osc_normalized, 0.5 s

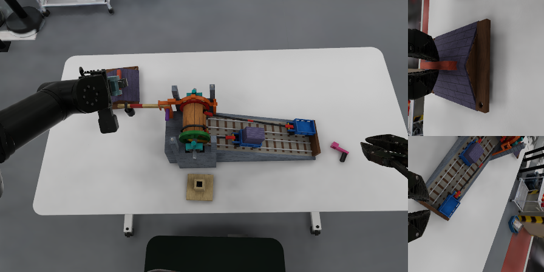R 395 -368 223, 60 43 -67, 58 -82 0, 14. L 683 327 58, 63 8 -78, -12 99 0, 12. Camera 146 -4 860, 39 4 -92, 2 -100 -4

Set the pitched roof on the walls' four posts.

[0.000, 0.000, 0.000, 0.000, 0.000, 0.000, 0.66, 0.001, 0.000, 0.132, 0.000, 0.000, 0.000, 1.00]
